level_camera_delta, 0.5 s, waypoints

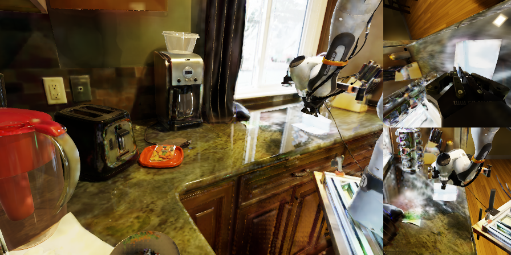R 646 310 1033, 58 76 29, -74 64 -21, 9. Camera 386, 1 36 93, 100 -2 0

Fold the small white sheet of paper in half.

R484520486503501498492
